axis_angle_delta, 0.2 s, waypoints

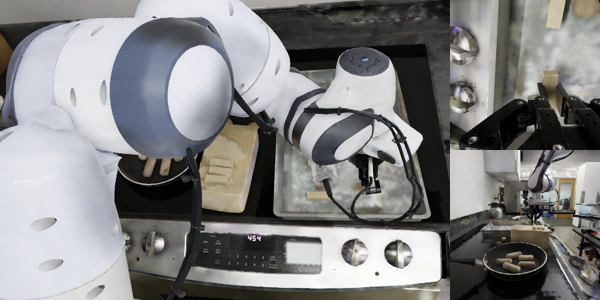R 494 -286 47, 0 -8 -100, 99 16 -1, 16. Camera -4 -208 872, 56 22 -80, 14 -98 -17

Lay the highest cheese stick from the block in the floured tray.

position: 0.3 -1.7 -1.2; rotation: -0.09 -0.07 -0.99 6.2; gripper: 0.0
